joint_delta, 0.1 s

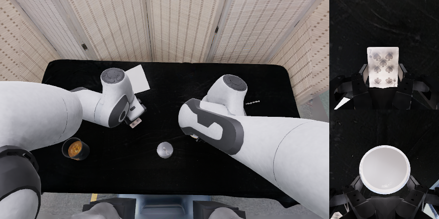R joints 15 -7 0 -155 23 142 14, 365 -115 137, -12 21 -97, -88 -47 0, 81. L joints 11 6 -22 -148 6 152 75, 431 165 96, -2 1 -100, -71 71 2, 54. Camera 133 -9 861, 41 2 -91, 4 -100 -1

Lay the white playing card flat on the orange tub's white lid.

R538533518507595501446461 L507487504498483501491499
